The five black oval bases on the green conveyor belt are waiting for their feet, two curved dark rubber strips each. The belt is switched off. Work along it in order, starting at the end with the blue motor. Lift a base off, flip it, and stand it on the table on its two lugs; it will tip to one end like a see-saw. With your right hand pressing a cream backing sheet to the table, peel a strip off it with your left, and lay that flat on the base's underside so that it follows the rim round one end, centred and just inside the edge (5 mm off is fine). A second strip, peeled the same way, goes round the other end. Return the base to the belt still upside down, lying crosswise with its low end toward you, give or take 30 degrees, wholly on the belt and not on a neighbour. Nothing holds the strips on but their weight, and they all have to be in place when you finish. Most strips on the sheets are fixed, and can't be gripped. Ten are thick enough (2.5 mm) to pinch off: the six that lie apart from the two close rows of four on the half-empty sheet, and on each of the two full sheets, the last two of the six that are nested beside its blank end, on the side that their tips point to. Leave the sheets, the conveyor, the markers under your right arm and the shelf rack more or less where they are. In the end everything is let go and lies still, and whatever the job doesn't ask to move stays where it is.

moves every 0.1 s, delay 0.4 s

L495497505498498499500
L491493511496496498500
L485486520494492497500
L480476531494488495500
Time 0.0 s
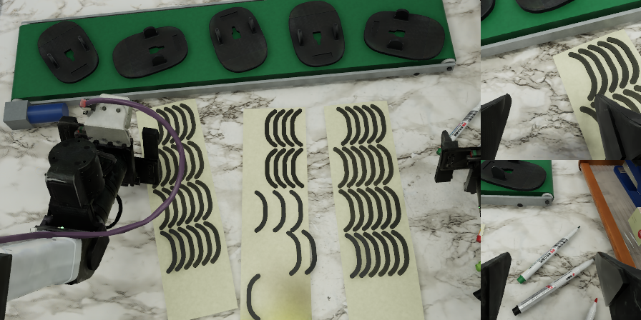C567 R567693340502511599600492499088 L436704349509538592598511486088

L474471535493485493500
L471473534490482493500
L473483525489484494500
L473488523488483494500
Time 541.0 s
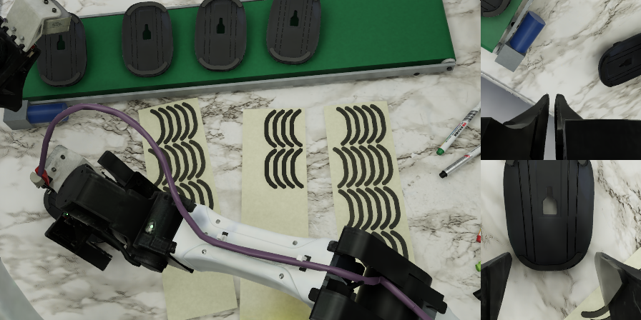C567 R429708315439569540554499584087 L404677350520597516567498426009

hold
hold
R501505500
R501506500
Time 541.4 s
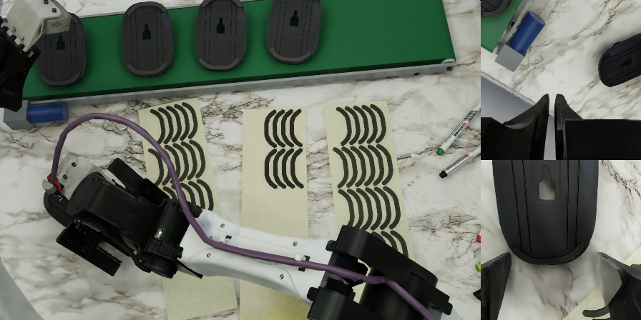C567 R430710314439568540554499584087 L404677350520597516567498426009

R500505500
R500505500
R501504499
R501502500
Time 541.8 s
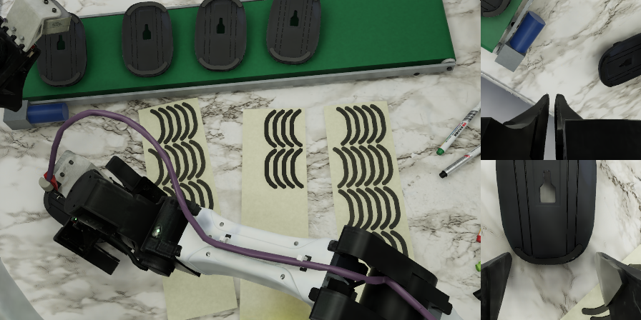C567 R430709315439568540554499584087 L404677350520597516567498426009

hold
hold
hold
R498498500501500502500
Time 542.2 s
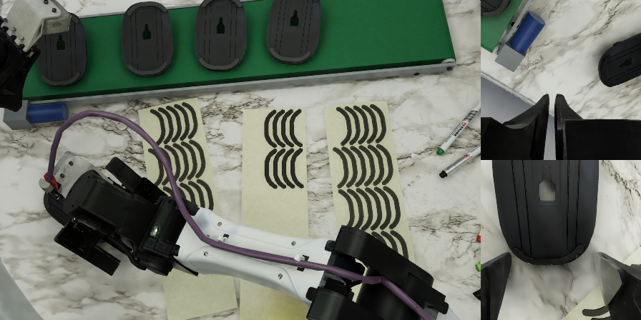C567 R430711314440570540554499584087 L404677350520597516567498426009

R498497499
R497497499501500503500
R497497500502500505500
R497497500502500506500
R497498500502500506500
R499497499502500505500
R501497498502500504500
R502498497501500503500
R503498496
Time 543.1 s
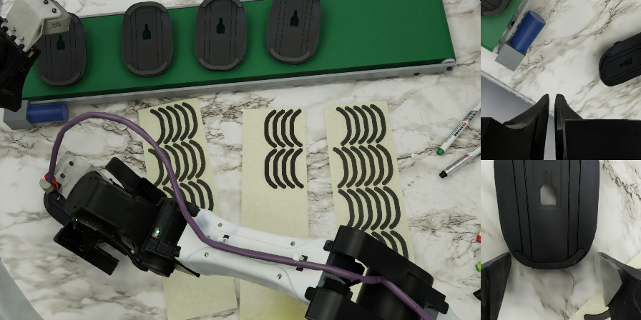C567 R429711315438567540554500584087 L403677350519597516567499426009

R504498496
R505499496
R505499496
R505499495
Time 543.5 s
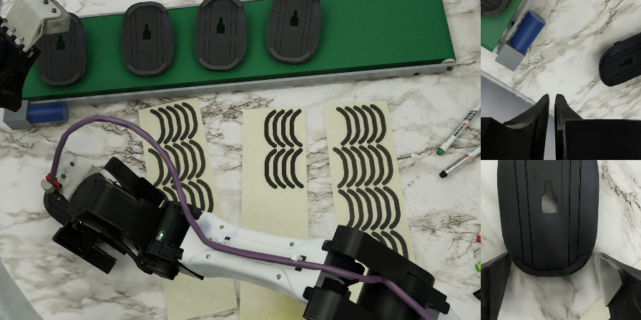C567 R428711316435564542554500584087 L403677350519597516567499426009

R505499496
R505499496
R503499496
R502499497
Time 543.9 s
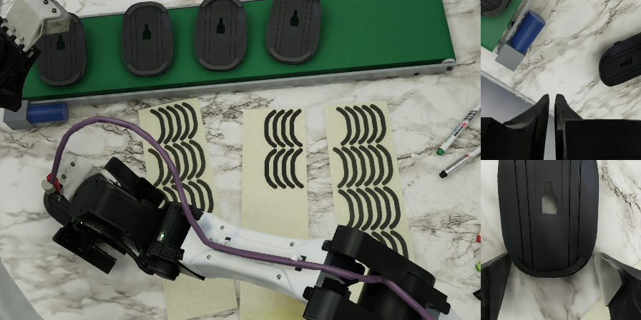C567 R428711316435563542554500584087 L403677350519597516567499426009

R501499497
R501499498
R501499498
R500499498
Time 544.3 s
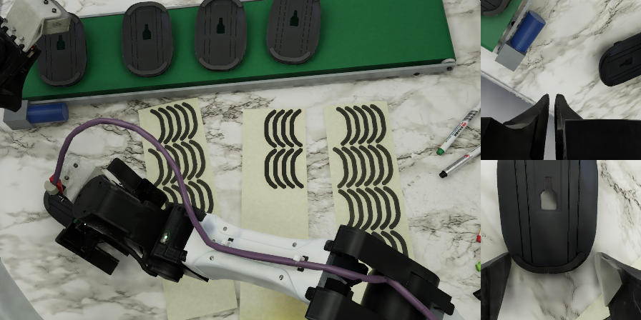C567 R429711315435563542554500584087 L403677350519597516567499426009

hold
hold
R499499499
hold
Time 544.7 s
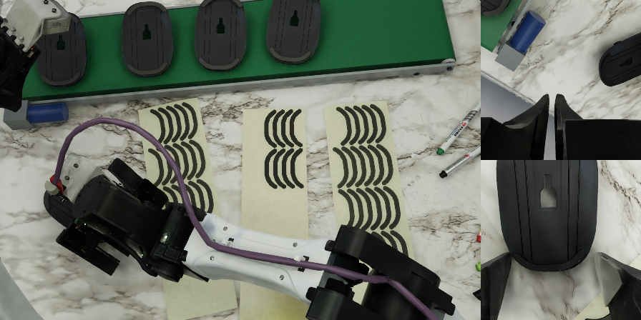C567 R429711315435564542554500584087 L403677350519597516567499426009

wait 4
R498499499
R497498499500499501500
R496499499
R495499500
R494499501
R493499502
R493498503
R492498505
R491498506
R491498507502500503500
R491499508502500503500
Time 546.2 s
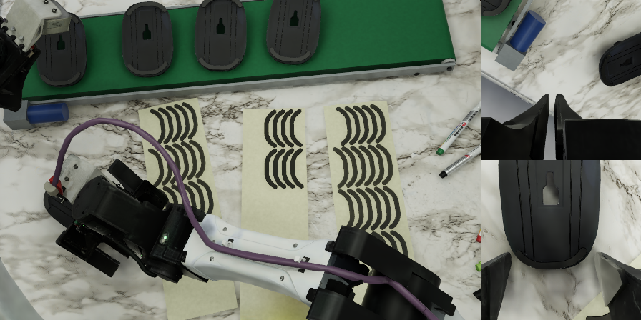C567 R429711314436565541554501584087 L403677350519597516567499426009

R492500508502500503500
R492500508502500503500
R492501508502500502500
R494503507
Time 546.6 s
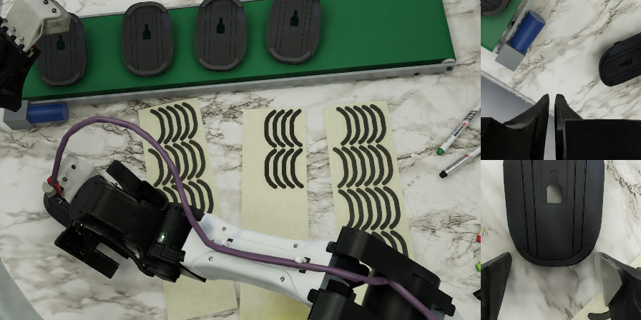C567 R429710313436566540554501584087 L403677350519597516567499426009

R497504506
R500503504
R500499504
R500499502
